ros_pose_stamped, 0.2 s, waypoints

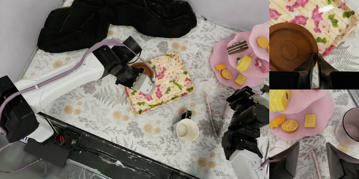R 413 -345 120, 90 -26 -36, -28 -96 1, 49. L 304 64 95, -5 -56 -83, -99 14 -3, 6. Camera 153 2 765, 19 8 -98, 36 -93 0
right_pose: {position: {x: 0.4132, y: -0.3450, z: 0.1202}, orientation: {x: 0.817, y: -0.113, z: 0.559, w: 0.082}}
right_gripper: {position: 0.0494}
left_pose: {position: {x: 0.3044, y: 0.0643, z: 0.0947}, orientation: {x: 0.625, y: -0.723, z: 0.204, w: 0.213}}
left_gripper: {position: 0.0064}

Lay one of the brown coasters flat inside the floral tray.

right_pose: {position: {x: 0.4131, y: -0.3450, z: 0.1200}, orientation: {x: 0.817, y: -0.113, z: 0.559, w: 0.082}}
right_gripper: {position: 0.0498}
left_pose: {position: {x: 0.2967, y: 0.0562, z: 0.0857}, orientation: {x: 0.603, y: -0.742, z: 0.182, w: 0.230}}
left_gripper: {position: 0.0000}
